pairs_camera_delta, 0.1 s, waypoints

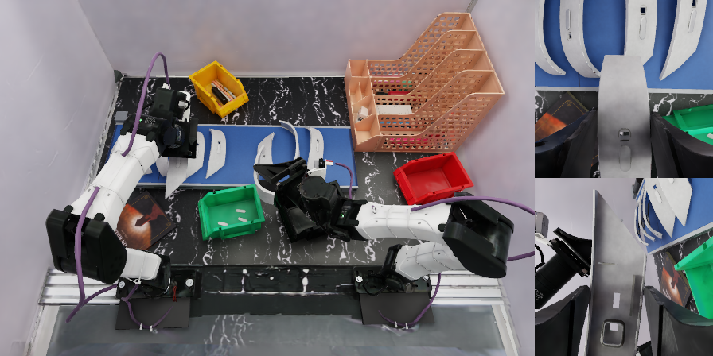R -13 -7 860, -60 -56 57, 12 65 75, 48. L -230 -71 910, -8 -8 99, 99 5 9, 45. Camera 946, 1 -49 -87

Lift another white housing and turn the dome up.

R: position x=+5 y=-17 z=-42 rotation rx=+3.1 ry=-8.1 rz=+7.1 grip=-42 | L: position x=+20 y=-31 z=+6 rotation rx=+3.0 ry=-0.8 rz=-3.0 grip=-45
